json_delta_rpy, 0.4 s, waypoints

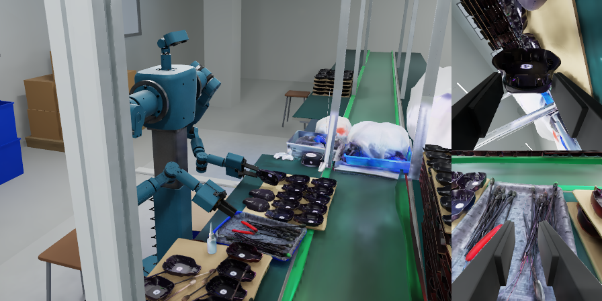R 376 -223 116, 86 1 -51, 1 -100 0, 22. L 330 282 80, 99 1 -16, -15 46 -87, 47. Camera 850 -1618 913, -32 88 -34, 94 34 0

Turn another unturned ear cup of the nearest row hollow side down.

{"right": {"position": {"x": -0.1, "y": 0.2, "z": 0.0}, "rotation": {"roll": 0.0, "pitch": 0.1, "yaw": 0.0}}, "left": {"position": {"x": 5.4, "y": -3.9, "z": -13.5}, "rotation": {"roll": 46.4, "pitch": 4.8, "yaw": -7.4}, "grip": 0.04}}
